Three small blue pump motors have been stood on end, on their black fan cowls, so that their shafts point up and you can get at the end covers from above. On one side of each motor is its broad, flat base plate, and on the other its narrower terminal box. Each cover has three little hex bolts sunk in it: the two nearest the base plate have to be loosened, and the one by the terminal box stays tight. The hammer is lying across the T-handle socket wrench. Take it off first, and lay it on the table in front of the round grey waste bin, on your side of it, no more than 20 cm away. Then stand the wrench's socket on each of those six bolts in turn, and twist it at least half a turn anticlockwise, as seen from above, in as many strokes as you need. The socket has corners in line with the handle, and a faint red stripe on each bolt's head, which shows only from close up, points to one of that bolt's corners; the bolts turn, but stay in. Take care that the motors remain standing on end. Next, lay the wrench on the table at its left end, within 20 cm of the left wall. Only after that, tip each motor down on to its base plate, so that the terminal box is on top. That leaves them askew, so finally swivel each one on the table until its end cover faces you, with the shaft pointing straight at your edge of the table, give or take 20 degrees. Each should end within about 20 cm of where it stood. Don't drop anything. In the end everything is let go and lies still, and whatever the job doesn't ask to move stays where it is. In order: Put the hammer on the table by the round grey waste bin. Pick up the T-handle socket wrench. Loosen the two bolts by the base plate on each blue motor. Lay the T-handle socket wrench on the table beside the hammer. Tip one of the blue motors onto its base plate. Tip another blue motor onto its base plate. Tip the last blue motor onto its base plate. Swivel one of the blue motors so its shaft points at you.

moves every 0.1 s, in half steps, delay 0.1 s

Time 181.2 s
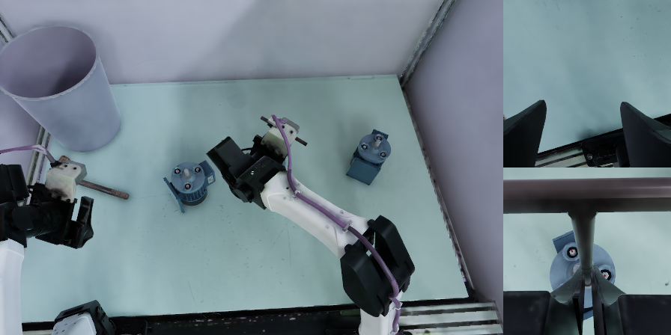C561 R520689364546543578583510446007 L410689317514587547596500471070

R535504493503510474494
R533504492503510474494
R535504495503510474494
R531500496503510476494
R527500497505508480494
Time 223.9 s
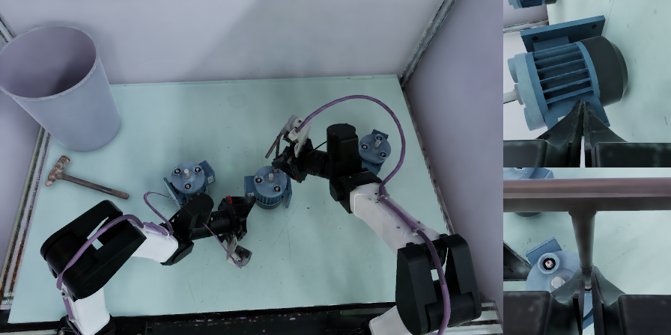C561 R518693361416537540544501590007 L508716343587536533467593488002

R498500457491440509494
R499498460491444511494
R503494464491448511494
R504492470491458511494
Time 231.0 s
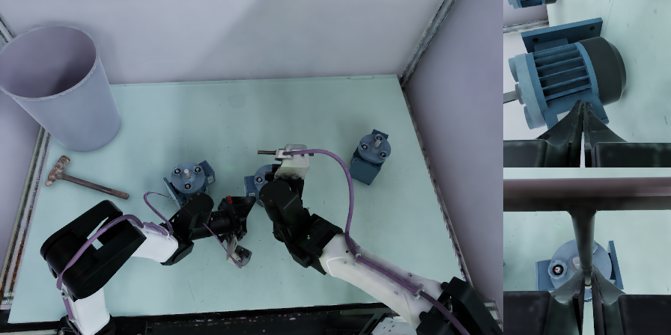C561 R521687350499534594600504499007 L508716343587536533467593488002

R511520506499508492494
R509516505499508494494
R509514505499508494494
R509514505499508494494
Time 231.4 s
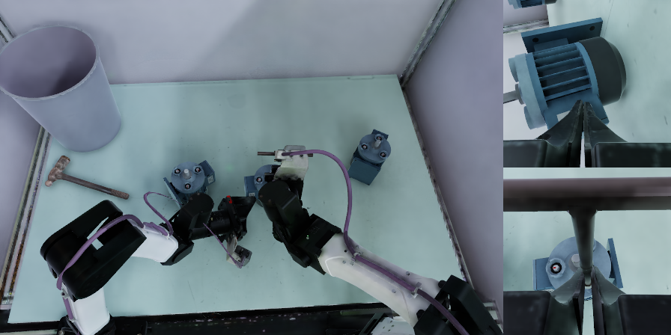C561 R521688350500535594600504499007 L508716343587536533467593488002

R509514507499508494494
R509512505499508494494
R505506505501506496494
R504496503
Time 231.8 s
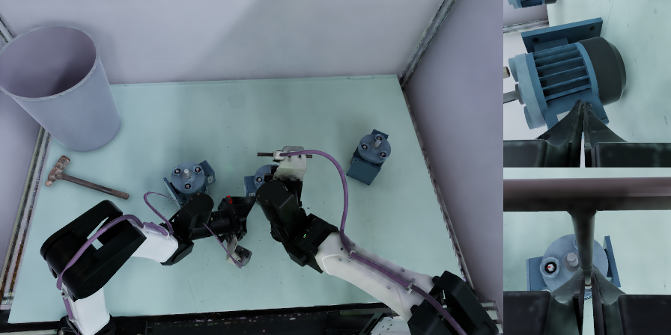C561 R522691350503536593600501496007 L508716343587536533467593488002

R502494502
R500494502
R498494502
R498494502
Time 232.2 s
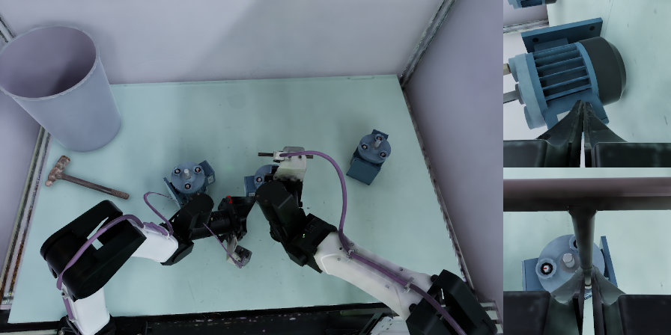C561 R523690350505535594600500495007 L508716343587536533467593488002

R498494502
R498494502
R498494502
R498494502
R498494502
R498494502
R498494502
R498494502
R498496502
R498494502
R498496502
R498496502
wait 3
R498500500
R498504500
R498504500
R498504500
R500504500
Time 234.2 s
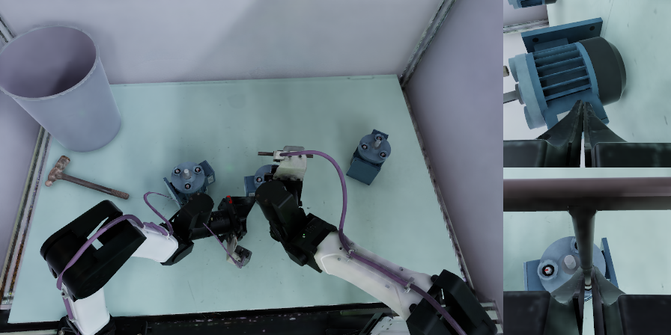C561 R523690351504535594600501495007 L508716343587536533467593488002

R500506500
R500506500
R500506500
R500506498
R500508498
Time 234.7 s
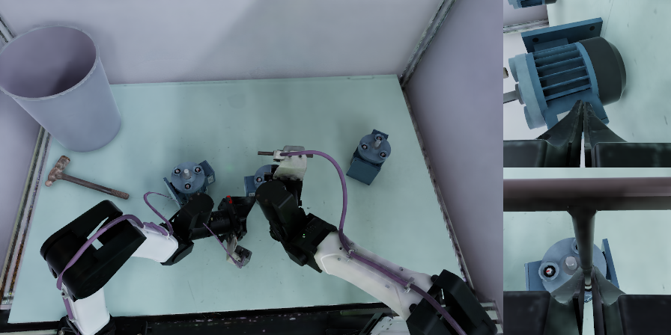C561 R522690351504534594600501496007 L508716343587536533467593488002

R500508498
R502508498
R502508498
R502508498
R502506498
R502506498
R502506498
R500506498
R500506498
R502506498
R502504498
R502504498
R502504498
R502504498
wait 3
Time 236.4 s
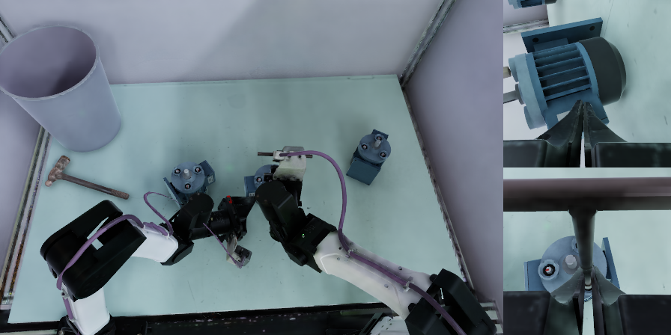C561 R523690351504535594600501496007 L508716343587536533467593488002

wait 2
R504500501
R506500501
R506500501
R502496500
R500494502
